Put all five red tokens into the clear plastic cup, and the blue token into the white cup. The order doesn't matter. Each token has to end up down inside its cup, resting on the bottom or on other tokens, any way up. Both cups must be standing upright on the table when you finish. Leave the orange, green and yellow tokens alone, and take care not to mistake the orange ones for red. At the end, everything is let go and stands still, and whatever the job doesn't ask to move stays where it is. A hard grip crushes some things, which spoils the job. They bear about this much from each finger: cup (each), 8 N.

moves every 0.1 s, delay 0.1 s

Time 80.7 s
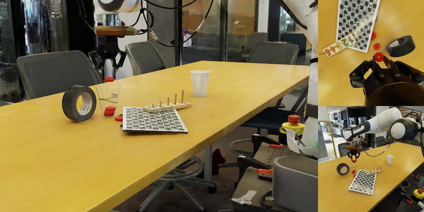C513 R453548586500600493406498467037e559459537

R508495495506500499490
R506495494506500499490
R505495493505500499490
R504495493505500499490
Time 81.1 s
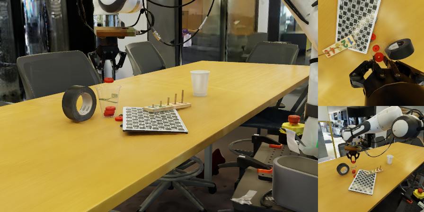C513 R453548583500600495406498465037e560456535

R504495494505500499490
R503495495506500499490
R504495496505500499490
R504494498505500499490
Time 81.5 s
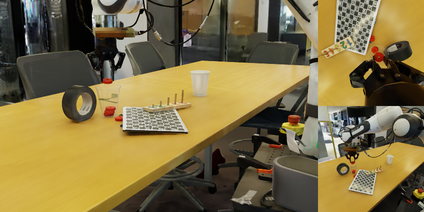C513 R453548580500600497407499464037e561455533

R505494501504501499490
R506494503504501499490
R506494504504501499490
R506494504504501499490
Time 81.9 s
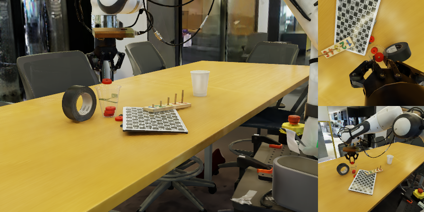C513 R452548579499600498407499463037e561455532

R505494503503501499490
R504495502
R503496501
R502499500
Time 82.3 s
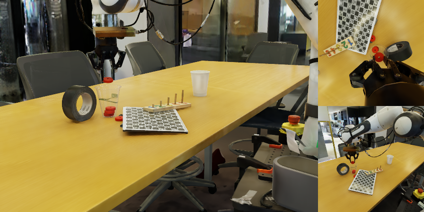C513 R453547580500600500407500464037e562454532

hold
hold
hold
hold
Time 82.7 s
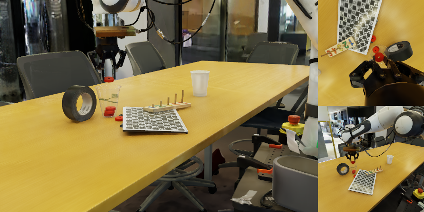C513 R454547580501600501407501464037e562453532

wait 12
R498510501
R498520501
R498530501
R499536500
R500535500
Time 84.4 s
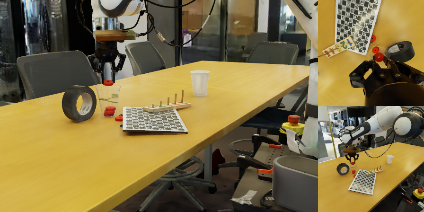C513 R453551580500600501407501464037e561455532

R501530500
R501521500
R501514500
R501507500
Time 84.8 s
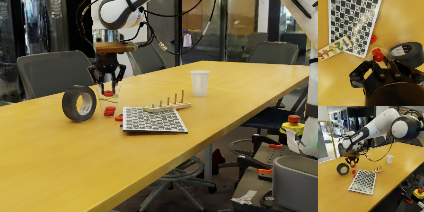C513 R453560580501600501407501464037e559457533

R502503500
R502502500500500500514
R502501500500500500505
R502501500500500500505
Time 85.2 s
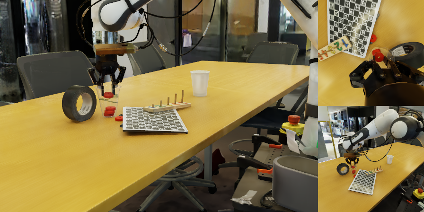C513 R453561580500600501407501464039e559458533

R502501500
R502501500
R502501500
hold
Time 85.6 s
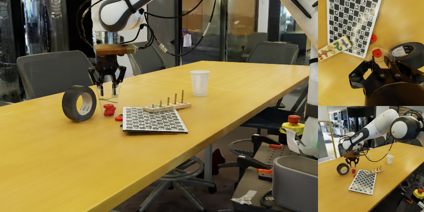C513 R453561580500600501407501464041e559458533

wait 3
R501484500
R501470500
R503457495
R507450489
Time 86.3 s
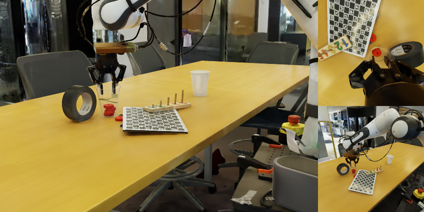C513 R453558580499600501407500464041e560456533

R514459477502500499500
R520471466505500500500
R526487457507500500460
R529496451509500501460
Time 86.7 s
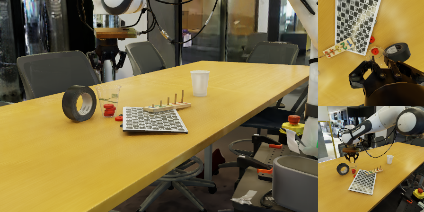C513 R454547575498600504407499464040e564450529

R528510457507501501461
R527520465504501501471
R520531483502501500481
R513539498501501500490
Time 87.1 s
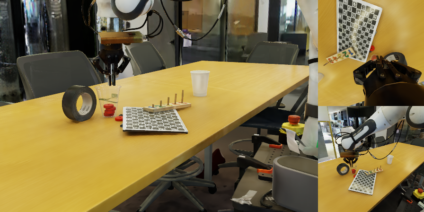C513 R460550562497599510407500464005e570443523

R507543507
R501545511
R497534510
R495531511
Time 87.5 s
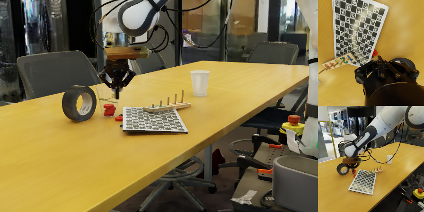C513 R463562561497599510407500464000e569444523

R494527510
R494525510
R494522510
R495519510
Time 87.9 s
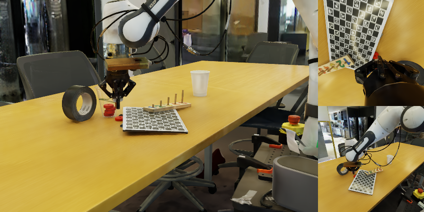C513 R463570562497599509407500464000e566447525

R496516510
R496514511
R497512511
R497510510
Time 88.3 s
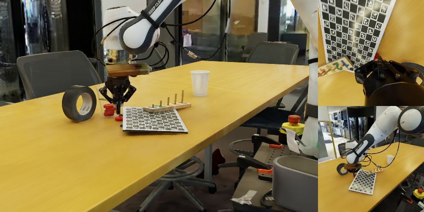C513 R463574563497600509407500464000e564449525

R497509509
R497509508
R497509508
R497509508
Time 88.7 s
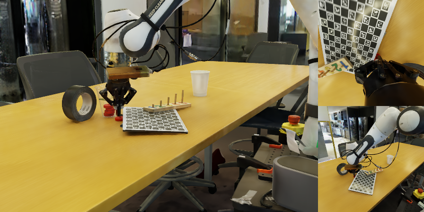C513 R463576563497599509407500464000e563450526

R497507508
R497506507
R497504507
R497503507
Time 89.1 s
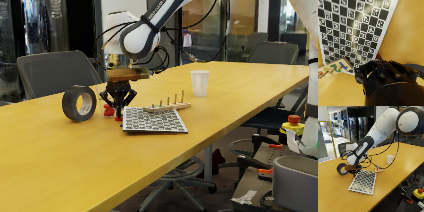C513 R463577564497599509407500464000e563451526

R497503507
R497503507
R497503506
R497502505
R497502503
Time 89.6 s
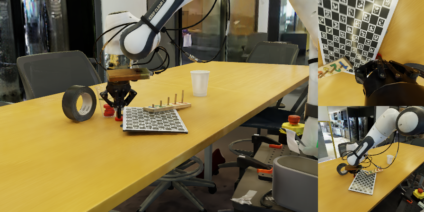C513 R463577565496599510406500465000e562451526

R497502502
R497502501
R498502500
R499502499
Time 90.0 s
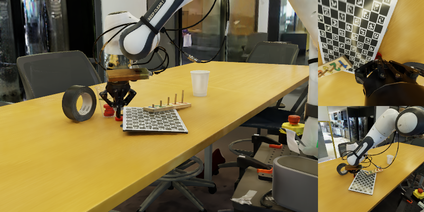C513 R463577566496599511406500465000e562451526

R500502498
R501502498
R501502498
R499503498
R497504497
R492504493
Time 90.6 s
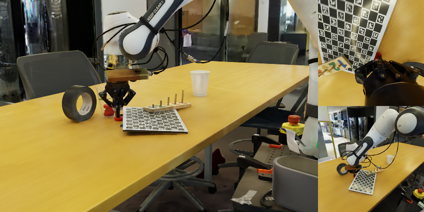C513 R462577566496599511407500464000e561452526

R488504489
R484504485
R482504481
R482504481
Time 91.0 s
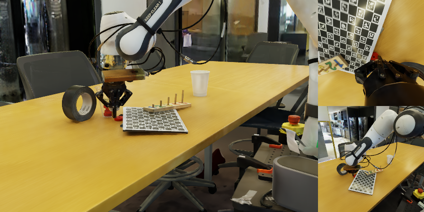C513 R459577564495599511407500463000e560453526

R484504481
R488501486
R492496492
R496489495
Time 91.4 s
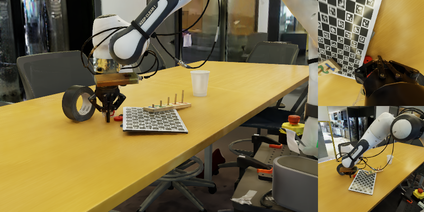C513 R454580560496599511407500463000e557456524

R499483497
R503484497496502498540
R507487497493502497540
R511491496491502496540
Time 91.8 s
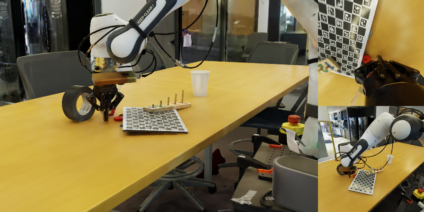C513 R453579560497599511407501463007e556457524

R512493495488501496540
R509493494489500498536
R505493494491500499527
R502492493493500500518
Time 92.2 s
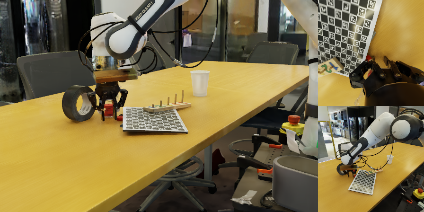C513 R456579561500600506407503464043e557457526

R501492491494500500509
R501493490495500500500
R501493491495500500500
R501493494496499500500
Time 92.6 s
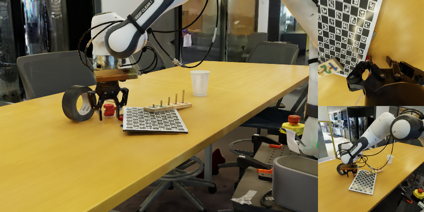C513 R456578560500600504406502465057e557457527

R501493497
R502494499
R503496499
R503497498
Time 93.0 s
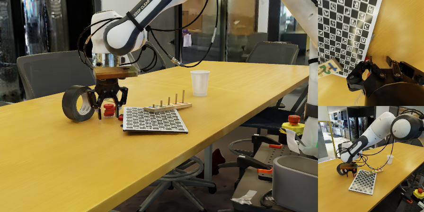C513 R455577559500600501407501464057e557457528

R503498498
R503500499
R503501499
R503501500
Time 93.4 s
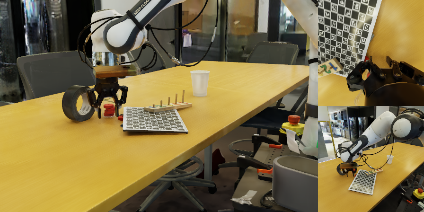C513 R455577559500600501407501464057e558456528

R503501500
R502500500
hold
hold
hold
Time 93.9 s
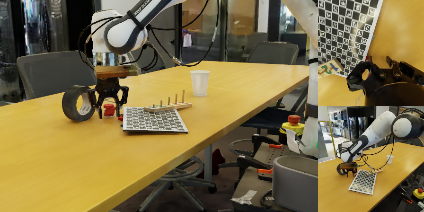C513 R456577559501600501407501464057e558456528

hold
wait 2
R499501498500492500500
R499501495500484500500
R500501492500477500500
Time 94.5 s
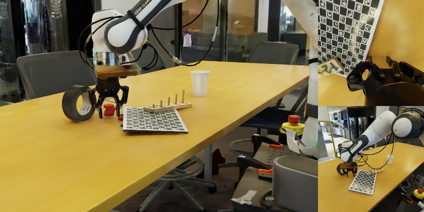C513 R456577558501600501408501461057e558456528

R500501491500474501500
R502501492501473501500
R503500494501472501500
R503501494501471501508
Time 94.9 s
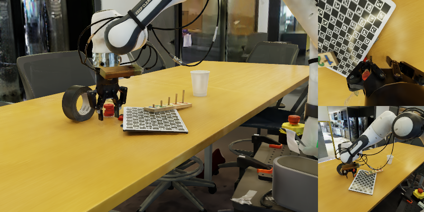C513 R456577555501600500420501440057e558455527

R503501493501471501508
R503501493501471501512
R504502493501471501505
R505503493501471502510
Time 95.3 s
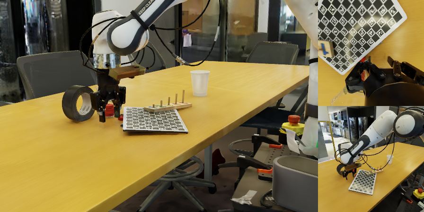C513 R458578552501600500441500420068e560454528

R506503494501471502505
R507504494501471502511
R508504494501471501507
R509504495501473501511
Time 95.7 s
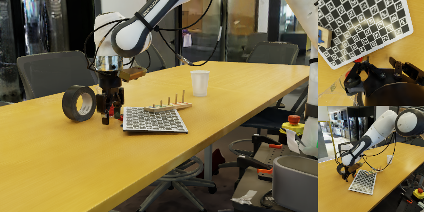C513 R460579548501600500466500406079e561453529

R508503497501477502506
R507503499501480502500
R504501501501486502500
R504500502501486502500
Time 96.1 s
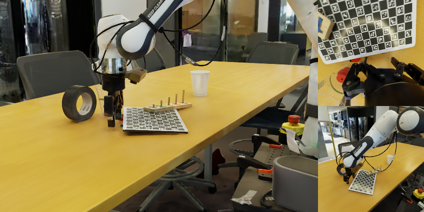C513 R463581546501600499487499401088e562452530

R505500502501484502500
R506500502501482502500
R504499503501486502500
R501498504501491502500
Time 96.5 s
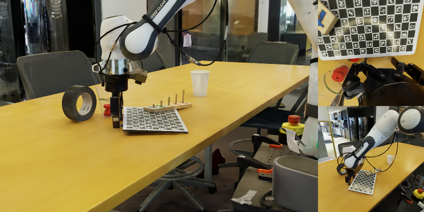C513 R465582545501600499502499400088e563451531

R498497504501495502500
R497497504502497502500
R496498504502498502500
R496498504
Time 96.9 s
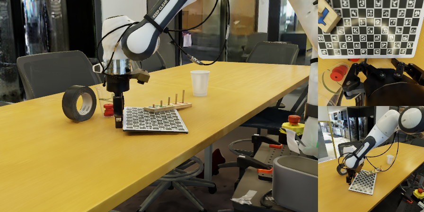C513 R466582545501600499507499400088e564451531

R497498503
R498499503
R499499502
hold
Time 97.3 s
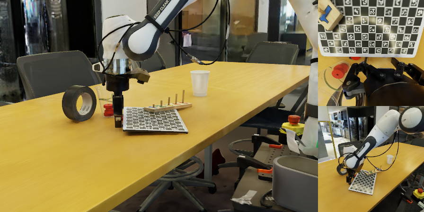C513 R465581546499600501509501400088e564451532

hold
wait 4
R502500500
R504500501
R505500502
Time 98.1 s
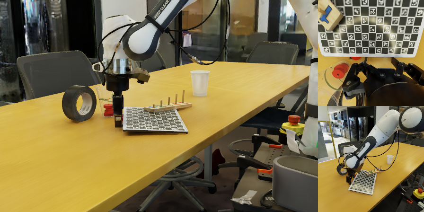C513 R465581546499600501508501400088e564451532

R506500504
R507500505
R508500506
R508500506
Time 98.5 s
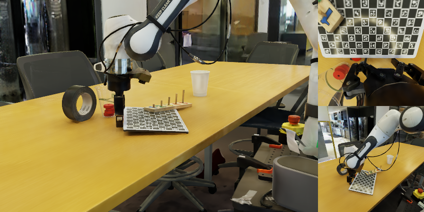C513 R466581547499600501508501400088e565450532

R508500505
R507500504
R506500503
R505500502
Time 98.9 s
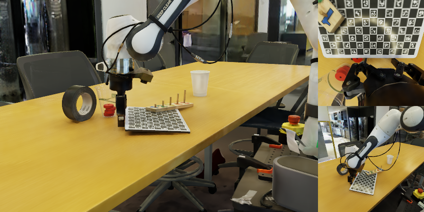C513 R467581548499600501507501400088e566449532

R504501502
R502501502
R500501502
hold
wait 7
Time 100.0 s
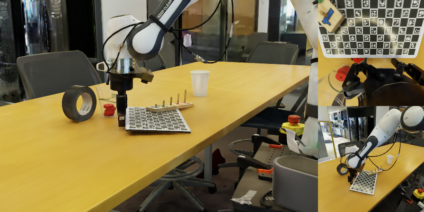C513 R468581548499600501507501400088e566449532

hold
hold
hold
hold
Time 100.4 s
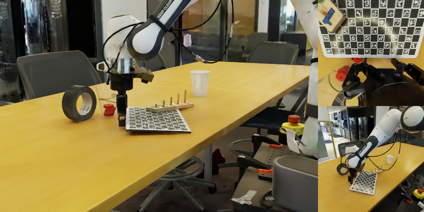C513 R468581548499600501508501400088e566449532

R501501500
R503501500
R504501500
R505501500
R505500500
R505500499
R501495502499500504500
R497490504499499509500
R496486510499498515492
R498483512499498520492
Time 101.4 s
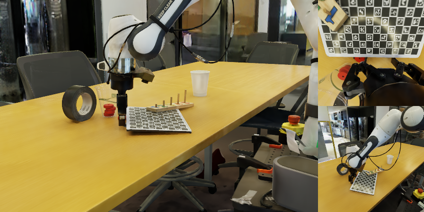C513 R467580551495600501509502400087e567449533

R501483515499498522479
R504484517499498523486
R505487520499498522476
R504489522499498521486
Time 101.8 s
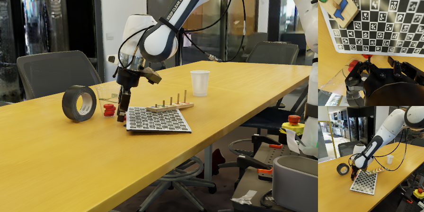C513 R465578557475597501512504401067e572446536

R503492522499499515485
R501495519499500510492
R498497513499500505500
R495499508498501504500
